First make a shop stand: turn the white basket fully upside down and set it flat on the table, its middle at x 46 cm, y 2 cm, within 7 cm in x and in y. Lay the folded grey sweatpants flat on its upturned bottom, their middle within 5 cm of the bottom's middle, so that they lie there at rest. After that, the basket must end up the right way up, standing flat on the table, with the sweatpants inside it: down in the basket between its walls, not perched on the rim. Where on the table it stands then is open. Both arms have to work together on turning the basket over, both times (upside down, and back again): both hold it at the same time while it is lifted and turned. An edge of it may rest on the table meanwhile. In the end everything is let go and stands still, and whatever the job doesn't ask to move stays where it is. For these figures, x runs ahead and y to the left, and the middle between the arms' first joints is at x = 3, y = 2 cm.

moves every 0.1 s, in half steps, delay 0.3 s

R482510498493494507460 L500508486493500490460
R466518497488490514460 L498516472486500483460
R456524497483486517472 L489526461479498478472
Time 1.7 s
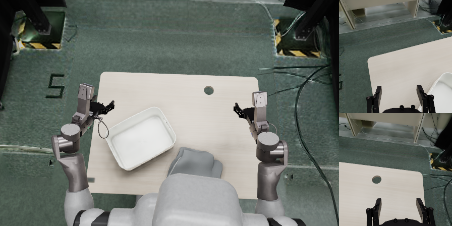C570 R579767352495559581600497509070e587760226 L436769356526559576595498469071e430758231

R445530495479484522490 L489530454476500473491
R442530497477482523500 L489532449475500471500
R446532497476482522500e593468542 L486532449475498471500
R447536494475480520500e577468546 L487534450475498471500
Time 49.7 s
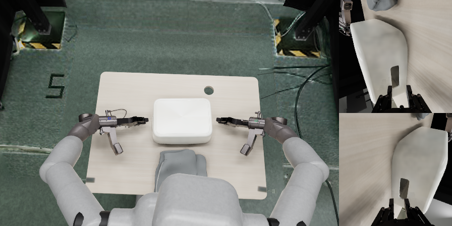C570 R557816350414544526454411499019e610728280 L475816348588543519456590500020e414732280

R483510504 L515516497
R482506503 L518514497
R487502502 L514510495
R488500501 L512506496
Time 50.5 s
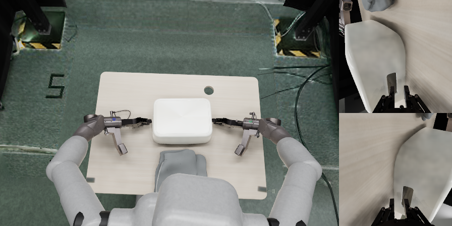C570 R552819350414544526454411499019e607731281 L479819348588544519455589499018e418734281

R488498501 L515502497
R491498501 L510502497
R497498502 L508502497
L506502498
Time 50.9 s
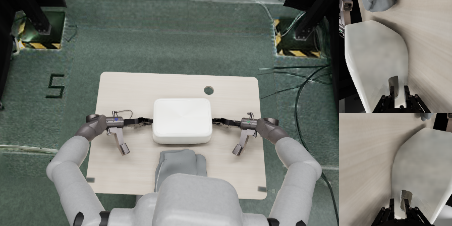C570 R549819350414544526454411499019e607731281 L482820348588544519455589499018e418735281

L506502498
hold
hold
hold
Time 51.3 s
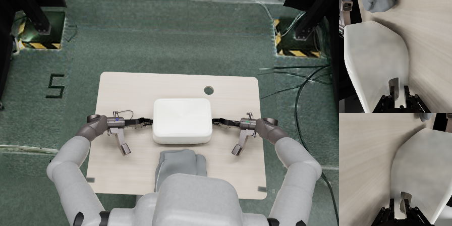C570 R549819350414544526454411499019e607731281 L482820348588544519455589499018e418735281

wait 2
R498490504491504504519 L504490502489494495520
R497482507480510509519 L508482504478488493520
R494476509477514516513 L511476505476488487513
R492478506478516521500 L510476503478490483500
R490484503479516522500 L510484503479490481500
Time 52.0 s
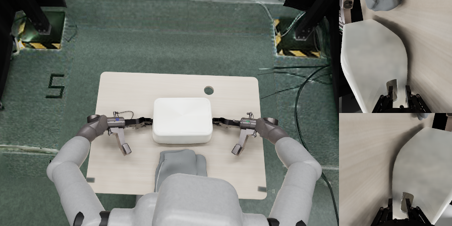C570 R549818351414544526457410507035e607731281 L483819348588543519458590490035e418735281

R487486502477514523500 L511486505479490478500
R486488500480512524500 L510488503481492479500
R486490500483510522500 L510490503483494483500
R486494498487508519500 L510492503487496485500
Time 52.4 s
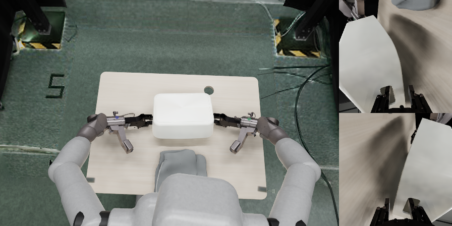C570 R548813352411534530473407526037e606733280 L485814349592533520473592473037e421737281

R486494498490506517500 L510496500491498487500
R489498495494502509500 L508502497495500493500
R492502496 L508504497
R490500497 L508502497
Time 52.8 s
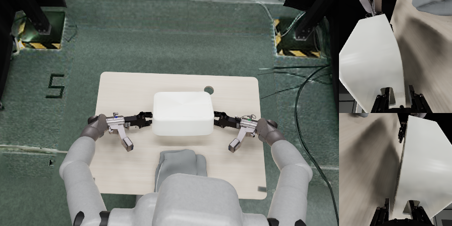C570 R547811353409525534488407536037e602736280 L486812350595523521486592463037e427740283

R492500496 L505500497
R491500494 L507500495
R491500494 L507500495
R491500494 L506500498
